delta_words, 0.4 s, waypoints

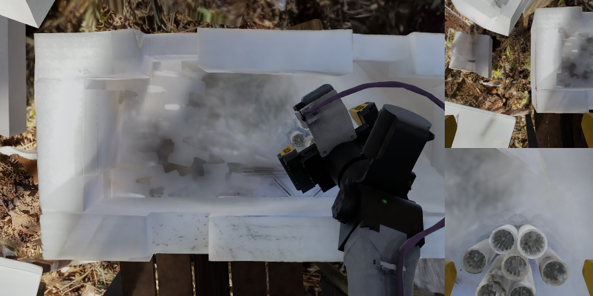R 118 817 -60, -22 91 34, 86 1 51, 92. L -313 480 -167, -2 88 48, 100 1 1, 93. Camera 869, -3 99 -10, 100 3 0

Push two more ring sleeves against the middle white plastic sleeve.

R left 3 down 17 near 2 cw 1 tipright 1 open 1 L right 0
